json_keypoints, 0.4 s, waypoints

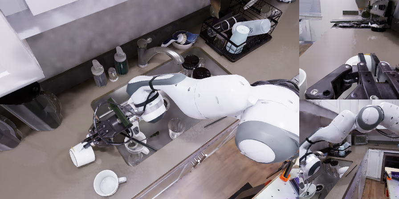R 637 497 115, -4 100 -4, 100 4 0, 14. Camera 288 442 841, 44 -30 -85, -56 -83 0
{"arm": {"points": [641.2, 377.1, 119.7, 619.9, 496.3, 115.2, 654.0, 497.5, 115.3]}}

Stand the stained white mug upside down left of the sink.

{"arm": {"points": [644.8, 320.5, 72.0, 633.6, 440.2, 65.9, 653.6, 440.4, 65.7]}}
